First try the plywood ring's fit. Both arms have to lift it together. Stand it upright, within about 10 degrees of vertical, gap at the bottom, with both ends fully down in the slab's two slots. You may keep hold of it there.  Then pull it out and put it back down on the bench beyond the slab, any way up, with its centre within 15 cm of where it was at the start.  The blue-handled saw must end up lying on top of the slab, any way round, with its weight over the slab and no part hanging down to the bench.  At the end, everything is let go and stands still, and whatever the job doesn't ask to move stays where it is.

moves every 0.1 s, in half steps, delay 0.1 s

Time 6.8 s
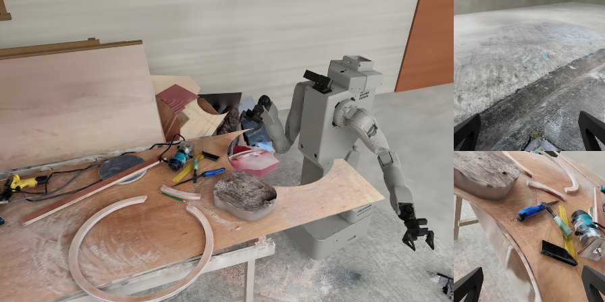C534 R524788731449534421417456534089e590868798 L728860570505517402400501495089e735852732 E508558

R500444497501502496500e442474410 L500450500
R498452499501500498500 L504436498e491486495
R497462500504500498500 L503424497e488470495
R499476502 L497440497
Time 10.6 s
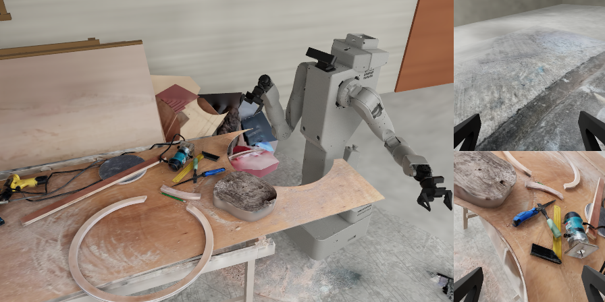C534 R524764731452547426413460530089e589837794 L728795567501518402400508501089e737821723 E508558

R500476500e497468510 L501432493497504495500e509464484
R500472500503498500500 L490436494498506496500e503464484
R500470500 L484432494500508494500
R500466500501496498500 L481418495500508494500
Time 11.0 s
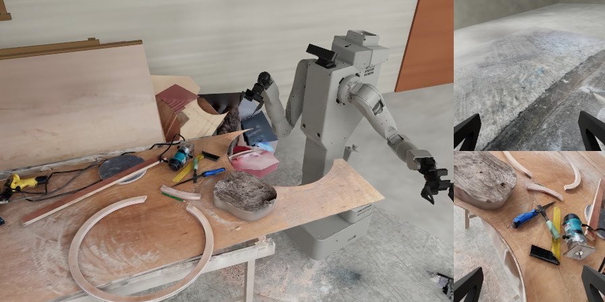C534 R524760731453548426413460529089e588832795 L728784566498518402401511504089e739816720 E508558

R500476500e495468512 L487432494497506497500e505466481
R500472500503498500500 L477440496498508499500
R502470501503496500500 L469438497498508499500
R502466501 L461426496498510499500
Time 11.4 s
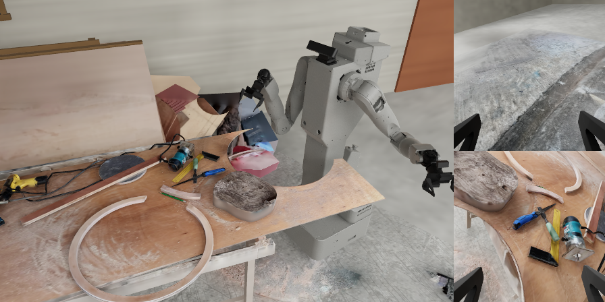C534 R524756731456549425412461526089e587827797 L725771565494517402401514508089e741809716 E508558

R500474500 L469438497497508500500
R500476500501498498500 L464442496497508500500
R500470500503496497500 L457444498499510502500
R500466500 L446438499499512504500
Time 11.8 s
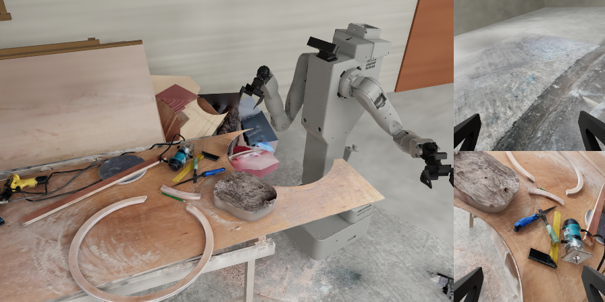C534 R525752731457550425411461524089e587822798 L719762565489516402402514513089e742805713 E508558

R499472502 L459446499497510503500
R502474501503496500500e493468512 L454450498497508503500e497474482
R502470501 L448454500499508504500
R500466500503496500500 L436450501498512506500
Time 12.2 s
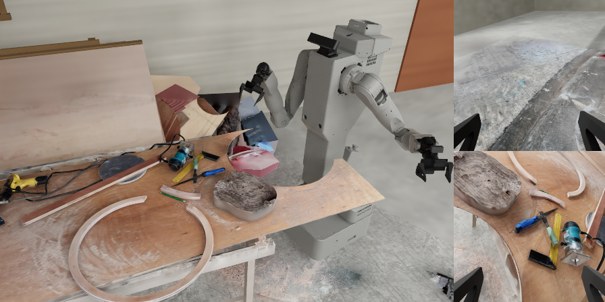C534 R525748731460552424410461521089e585816801 L709753565482516403403511520089e742799709 E508558

R499474502e491470511 L450454500496510505500e502472486
R500470500501496498500 L455458501499508504500
R500468500 L446456502499508504500
R499464502503496500500 L432450503498512506500
